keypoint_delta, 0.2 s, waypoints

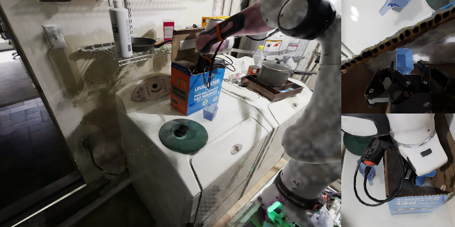R 182 426 955, -12 98 13, -97 -8 -24, 80. Camera 564, 1 58 82, 100 -2 0

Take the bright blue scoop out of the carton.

R495508507466495493544505512
